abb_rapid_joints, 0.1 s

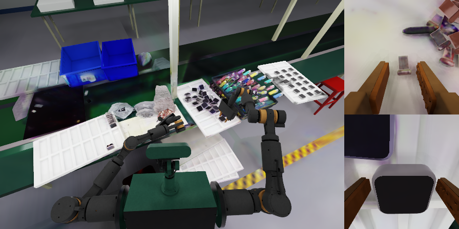R joints 45 79 77 37 15 73 47, 601 -427 40, -4 9 -99, -92 -40 0, 59. L joints -33 121 25 -33 -82 90 -110, 580 61 19, 41 42 -81, 72 -70 0, 24. Camera -97 -4 1001, 62 -2 -79, -4 -100 0
T_ROB_R: MoveAbsJ [44.6,79.4,76.6,37.1,14.9,73.2,47.1], vmax, fine, tool0;
T_ROB_R: g_MoveTo 58.7;
T_ROB_L: MoveAbsJ [-32.9,120.9,25.3,-32.7,-81.6,90.0,-109.7], vmax, fine, tool0;
T_ROB_L: g_MoveTo 24.1;

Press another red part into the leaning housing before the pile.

T_ROB_R: g_MoveTo 57.5;
T_ROB_L: MoveAbsJ [-33.2,119.7,24.8,-35.7,-80.9,89.6,-111.1], vmax, fine, tool0;
T_ROB_L: g_MoveTo 22.9;
